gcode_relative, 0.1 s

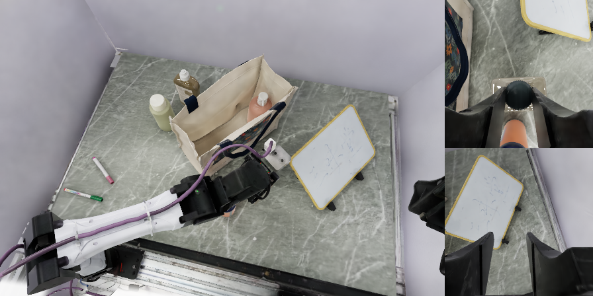R 290 -374 384, 85 -21 -48, -24 -97 0, 43. L 303 -87 188, 62 -51 -60, -63 -77 1, 33. Camera 127 -34 811, 35 10 -93, 22 -98 -2

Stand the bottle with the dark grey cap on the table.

T1 G91 G1 X0.0 Y0.0 Z0.0 A0.0 B0.0 C0.0 S43.8
T2 G91 G1 X0.0 Y0.0 Z0.0 A0.0 B0.0 C0.0 S0.0
